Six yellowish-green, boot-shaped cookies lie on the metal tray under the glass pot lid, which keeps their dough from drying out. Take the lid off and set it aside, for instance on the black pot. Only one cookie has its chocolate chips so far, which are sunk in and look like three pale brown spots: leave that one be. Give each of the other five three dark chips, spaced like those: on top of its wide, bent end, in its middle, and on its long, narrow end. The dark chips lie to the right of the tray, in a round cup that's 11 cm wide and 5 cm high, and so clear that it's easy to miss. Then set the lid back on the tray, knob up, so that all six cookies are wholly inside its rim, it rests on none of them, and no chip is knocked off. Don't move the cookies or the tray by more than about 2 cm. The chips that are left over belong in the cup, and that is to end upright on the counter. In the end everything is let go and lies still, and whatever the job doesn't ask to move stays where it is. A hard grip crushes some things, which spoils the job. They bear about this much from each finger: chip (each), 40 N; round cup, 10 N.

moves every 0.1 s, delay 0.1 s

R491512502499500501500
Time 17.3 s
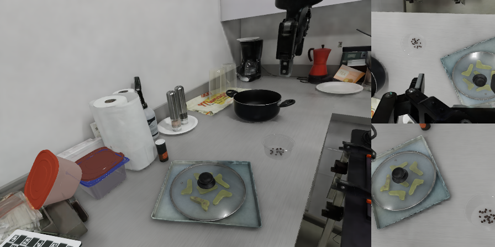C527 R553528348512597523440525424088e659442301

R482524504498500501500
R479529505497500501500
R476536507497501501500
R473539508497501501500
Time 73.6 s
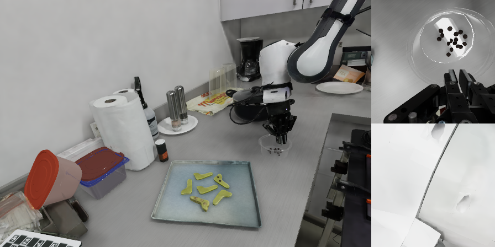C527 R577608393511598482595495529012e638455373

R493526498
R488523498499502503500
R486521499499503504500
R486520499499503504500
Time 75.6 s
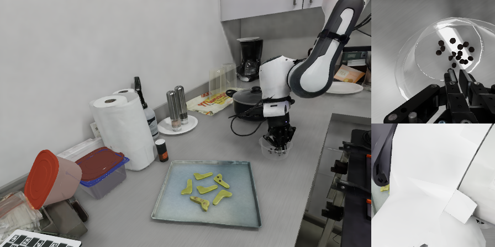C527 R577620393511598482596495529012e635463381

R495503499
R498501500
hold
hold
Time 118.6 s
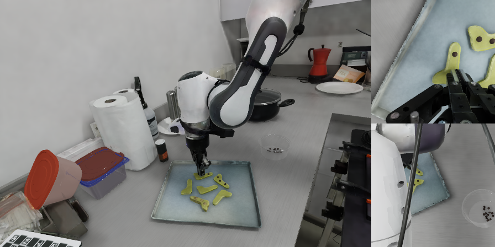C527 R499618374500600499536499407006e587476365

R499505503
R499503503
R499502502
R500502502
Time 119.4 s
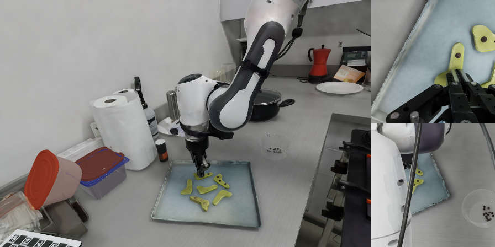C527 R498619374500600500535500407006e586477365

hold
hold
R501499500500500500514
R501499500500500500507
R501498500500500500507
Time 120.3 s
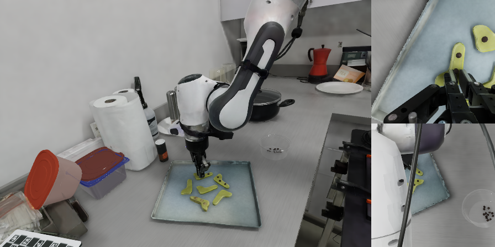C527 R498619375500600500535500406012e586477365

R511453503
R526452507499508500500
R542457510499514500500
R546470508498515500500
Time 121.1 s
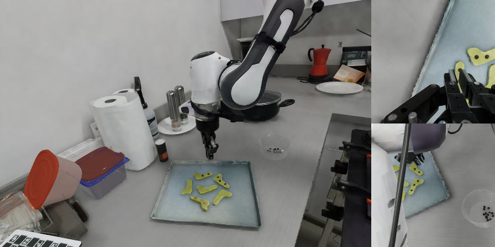C527 R510606382499600502518502402012e597465363

R553488512499519504500
R551487512499519504500
R551487512499519504500
R551486511499519504500
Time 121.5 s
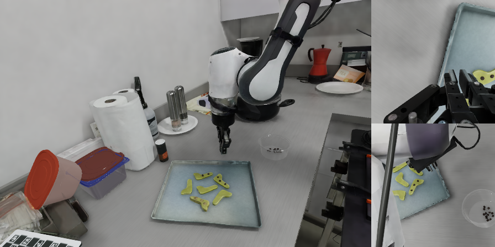C527 R524605388497600502498502400012e604459362

R549487510500518504500
R550487511500519504500
R551487511500520504500
R548487511500519503500
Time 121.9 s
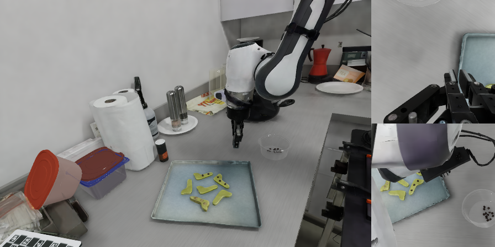C527 R537604393495600503479502402012e610454361

R549487512500519503500
R549487512500519504500
R547488511500518504500
R548489512501518504500
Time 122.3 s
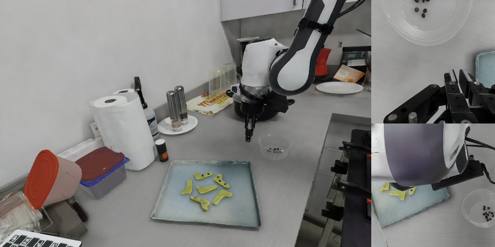C527 R548603398493600504464501407012e615451359

R546490511501518504500
R541490509501517503500
R533491506500513503500
R524497502500509503500
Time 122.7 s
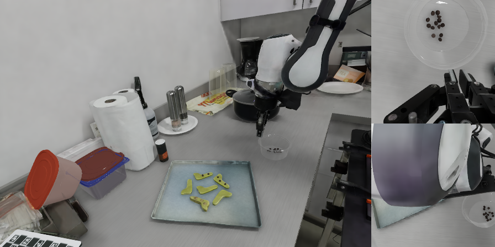C527 R560602403492600505449501414012e619449358

R516502500501506502500
R512507498501504502500
R509508498500503502500
R505509497
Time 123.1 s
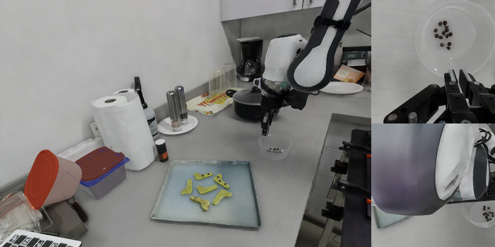C527 R565603404491599506444500417012e620449358

R504510497500502501500
R504511498
R504511499
R502509499
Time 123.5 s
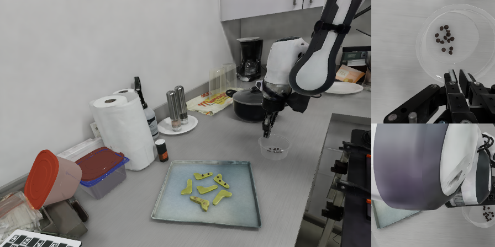C527 R566606404492599506442500418012e619450359

R501506499
R500503499
hold
hold
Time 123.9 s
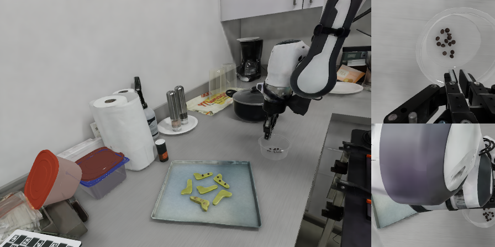C527 R567607404491599506442500418012e618451360

hold
hold
hold
R501500498
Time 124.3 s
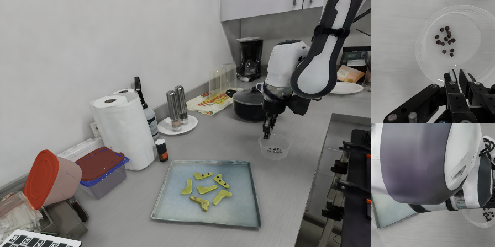C527 R566607404491599507442500418012e618451361

R501500498
R502507499504497503500
R502514499507494505500
R502521498507494504500
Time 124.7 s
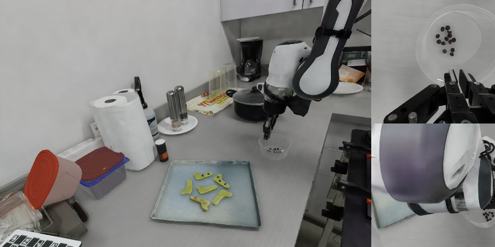C527 R566608405488599510444502417012e616452361

R502525497505496502500
R499520498502498501500
R498517501
R499515504
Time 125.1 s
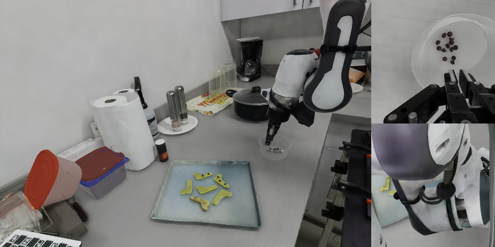C527 R567614402485598513447503415012e610456362

R499511507
R499510506
R498510505
R498510505
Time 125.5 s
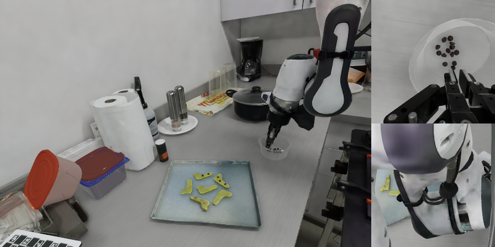C527 R567617403485598513447503415012e607458364

R497510505
R498510505
R498509505
R498508504
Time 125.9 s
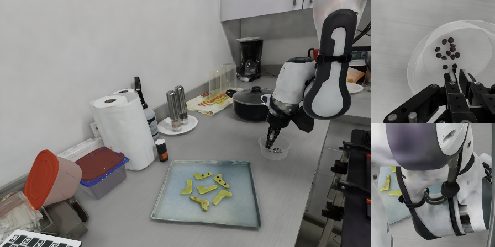C527 R567619403485598513447503415012e606460365

R498506504
R498505504
R498504505
R498503505
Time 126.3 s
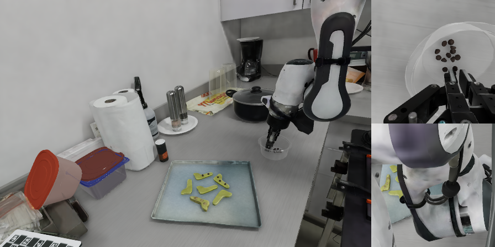C527 R567620402485598513447503415012e605461366

R498503505
R498502505
R499502504
R500502503
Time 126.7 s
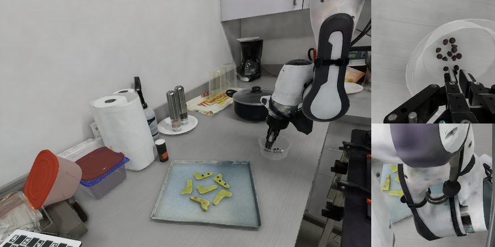C527 R567620403485598513447503415012e605461366

hold
hold
hold
hold
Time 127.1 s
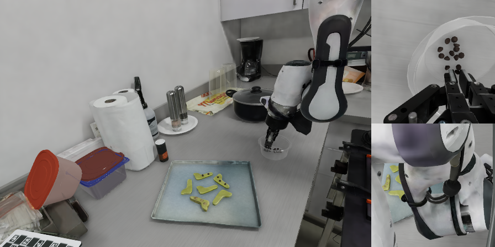C527 R567621404485598513446503416012e604461366

R500499499500499500488
R500500499500499500488
R501500499500499500490
R501500499500499499495
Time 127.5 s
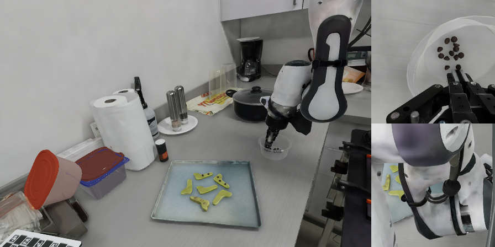C527 R567621404485598513446503416005e604462366

R501500499500499500495
R501500499500499500495
R501500499
hold
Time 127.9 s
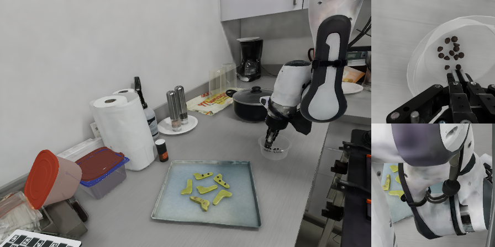C527 R567621404485598513447503415005e604461366

R501498499
R501496499
R507482497
R513468494
R515451493
R517438493
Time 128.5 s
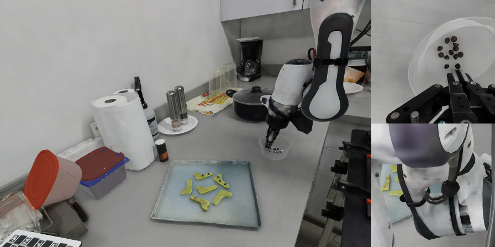C527 R567618403484598513447503415005e608458364

R505434490500498498495
R494436488500496497495
R481453484500493496495
R472471481500492496495
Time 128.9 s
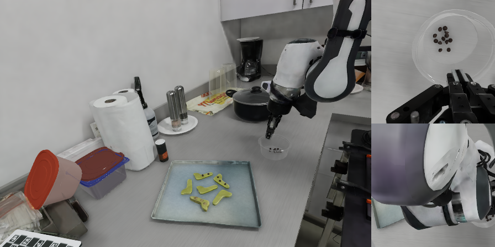C527 R565604401484598512449502414005e618449357

R467487480499492496495
R462497482498493496495
R457501485498493496495
R453503487498493496495
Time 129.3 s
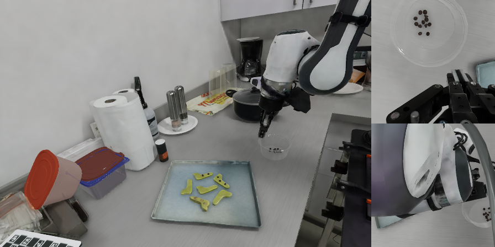C527 R556599394486599510458503409005e619446352

R451505489498494496495
R449507490498494496495
R449508490498495496495
R462507495498498496495
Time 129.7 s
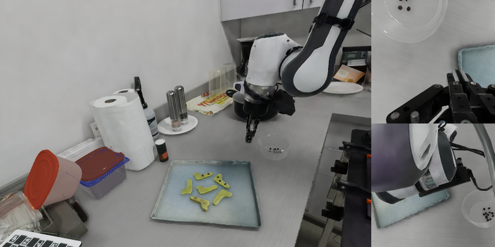C527 R542599389489599507467503406005e614449353

R462507495498498496495
R461507495499497496495
R455507494499496496496
R450507492499495496495
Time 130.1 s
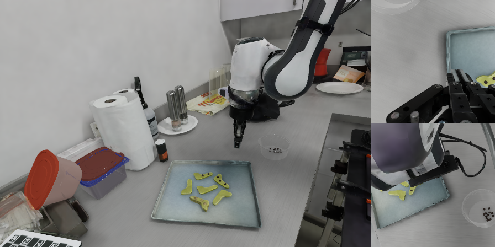C527 R530601385492600505474502403005e607453355

R448508491498494496495
R448509492498494496495
R462508498499496497495
R462508499499496497495
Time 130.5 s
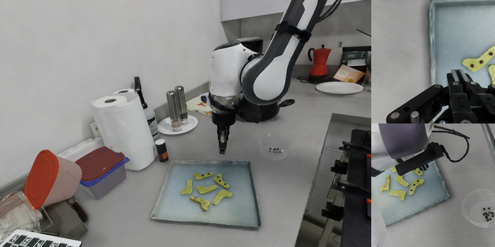C527 R516603380494600502481501402005e601458357

R461508499499495496495
R455507497499493496495
R451513495499492496495
R453519495499493496496
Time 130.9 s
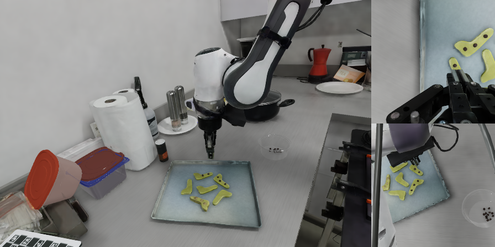C527 R505604377497600501488500401005e594464359

R458523497499494496495
R468521502500496497495
R479522506500498498495
R488521510
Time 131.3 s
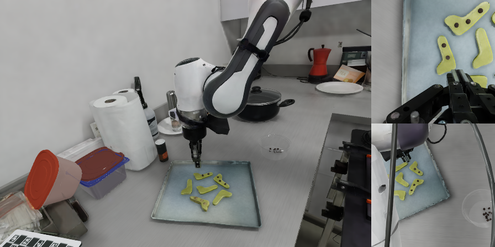C527 R496609374499600499493498400005e588471360

R495520512
R497518513
R497515513503500499495
R497513513504500499496
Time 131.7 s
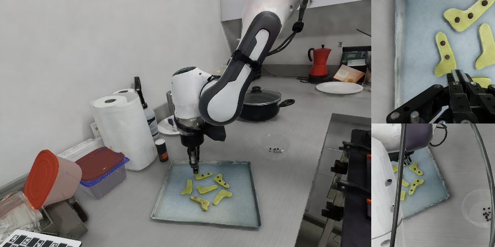C527 R495614373500600496493496400005e585475361

R496511512504499500496
R496511512504499500495
R496511513504500500495
R496509513504500500495
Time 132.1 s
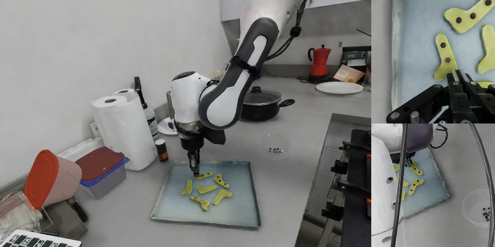C527 R495618373501600496493496400005e584477362

R496507514504500501495
R496504513504500501496
R496503513504500501495
R496502513504500501496
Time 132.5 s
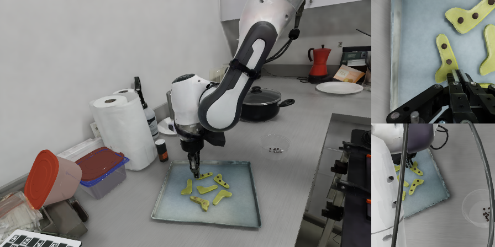C527 R495619373501600496493496400005e583478362

R496502513504500501496
R497502510503500501496
R497502506
R498502502
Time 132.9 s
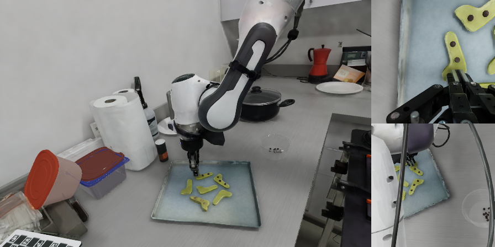C527 R494619376500600499495499400005e583479362

hold
hold
hold
hold
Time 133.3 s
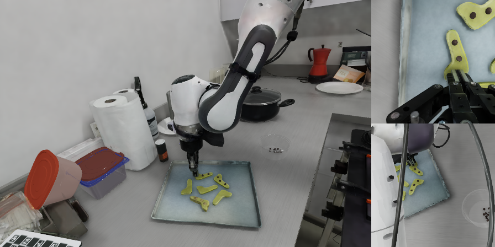C527 R494620376500600500494500400005e583480362

hold
hold
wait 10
R501499500500500500514
R501498500500500500508
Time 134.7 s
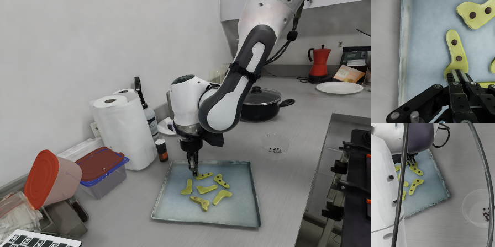C527 R494620376500600500494500400005e583480362

R501497500500500500508
R501496500
R501491500
R501487500
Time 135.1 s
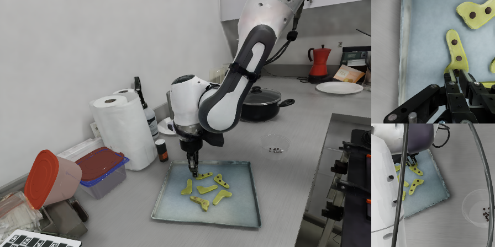C527 R494620376500600500494500400012e583479362

R507469502
R513453503
R529455505500497499500
R545462507500495498500
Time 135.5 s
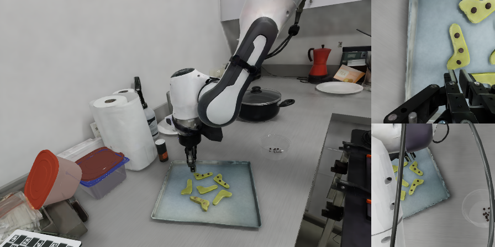C527 R492613378498600501493501400012e585476361

R557473508500492497500
R549483504499492497500
R548488504499492498500
R546491505500491500500
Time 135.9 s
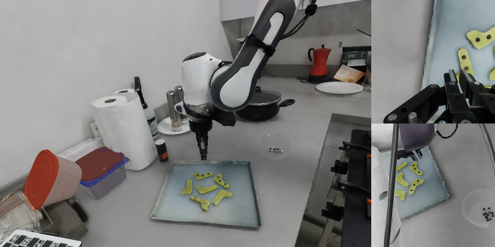C527 R504606382500600503498503400012e593467361

R549492506500490501500
R541492505500491501500
R543491507501491501500
R544490508501491501500
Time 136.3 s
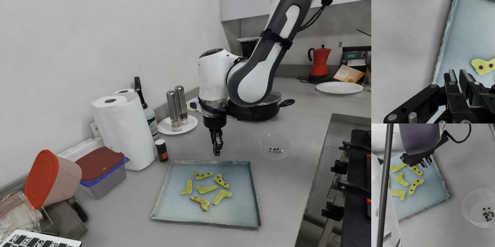C527 R517605386500600503504503400012e600461361

R548489509501490501500
R540490507501491500500
R541489507501491500500
R542489507502490501500
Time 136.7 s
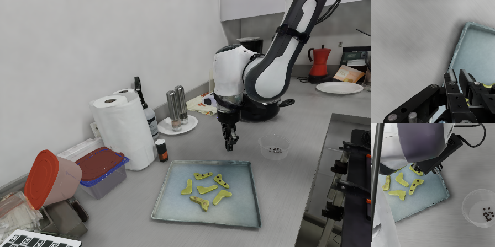C527 R528605389500600504510504401012e605457361

R546489509502489501500
R539490507502491501500
R541490509502491501500
R542489509502491501500
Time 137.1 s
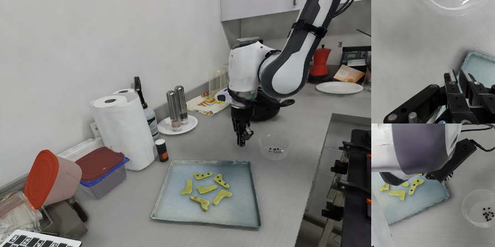C527 R540604393499600505517505402012e611453360

R546489511502490501500
R538490509502491501500
R539490510502491501500
R539490510502490501500
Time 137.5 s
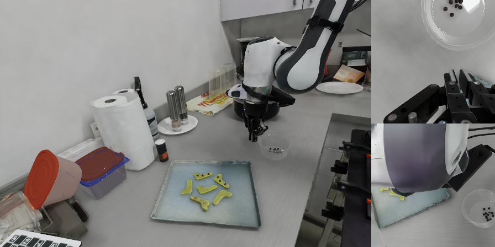C527 R552602397498600506523507403012e617450358

R539490510503490501500
R537490510503491501500
R526491506502493500500
R518498504502494500500
